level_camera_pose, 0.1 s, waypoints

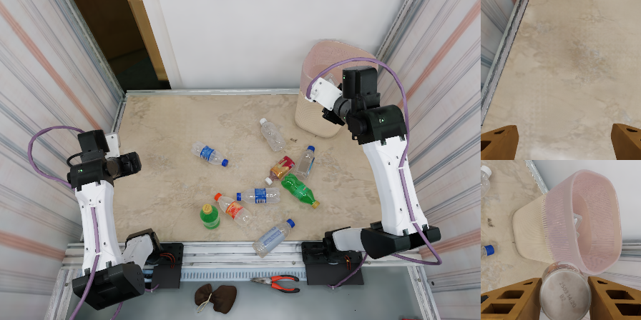R 261 556 510, 5 59 81, 45 -74 51, 29. L -379 725 394, -17 83 53, 95 0 30, 63. Camera 962, -1 87 49, 100 1 0
R565639378505559581545426551029 L405681349483583553595500530063

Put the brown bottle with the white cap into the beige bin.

R567635380508553584544422544024 L405681349483582554596500530064
